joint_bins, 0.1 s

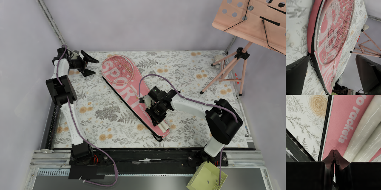R joints 45 97 62 -40 -21 -1, 173 -35 55, -7 43 -90, 75 -57 -34, 0. L joints 19 147 129 -45 53 -34, 558 342 79, 51 -67 -54, 35 -41 84, 86. Camera -175 -1 955, 51 3 -86, 1 -100 -3

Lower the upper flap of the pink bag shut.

128 129 126 131 128 128 0 128 128 128 128 128 128 252
